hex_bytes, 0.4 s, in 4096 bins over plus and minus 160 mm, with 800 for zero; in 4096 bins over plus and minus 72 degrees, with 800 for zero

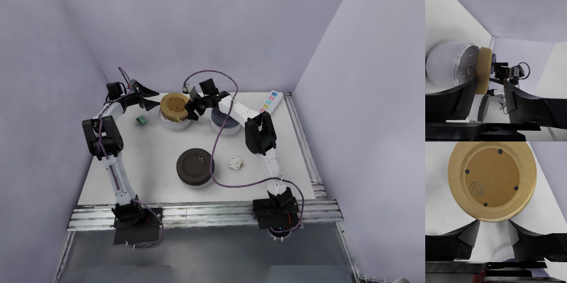R -101 746 622, -76 59 26, 34 2 94, 70. L -280 690 665, 84 17 51, 14 -99 9, 64. Camera 857, 1 86 51, 100 -2 0

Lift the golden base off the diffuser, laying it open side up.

73881B8B87F97587FF34D80877785E8AC8197E840A
